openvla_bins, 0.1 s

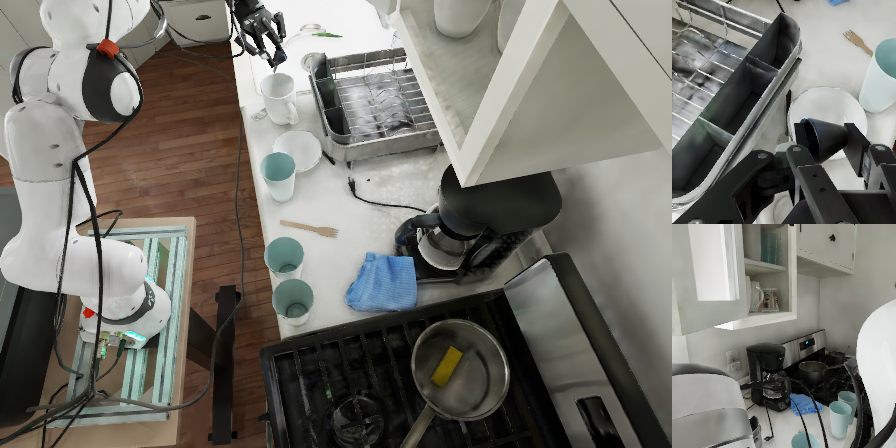R -145 -406 1059, 49 79 38, -73 60 -32, 33. Camera 1017, 1 -45 -89

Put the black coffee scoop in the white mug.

128 128 129 128 128 128 1
